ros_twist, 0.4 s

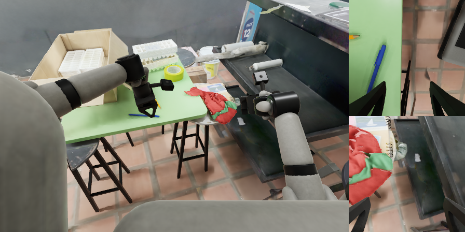R 578 -257 101, 75 -14 -65, 0 -98 21, 89. L 540 157 97, 4 -17 -98, -96 -29 1, 54. Base. Camera 65 59 561, 69 1 -72, 0 -100 -1

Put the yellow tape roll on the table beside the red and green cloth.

right_twist: {linear: {x: 0.000, y: 0.000, z: 0.000}, angular: {x: 0.00, y: 0.00, z: 0.00}}
right_gripper: {position: 0.089}
left_twist: {linear: {x: 0.000, y: 0.000, z: 0.000}, angular: {x: 0.00, y: 0.00, z: 0.00}}
left_gripper: {position: 0.054}
cmd_vel: {linear: {x: 0.046, y: 0.018}, angular: {z: -0.050}}
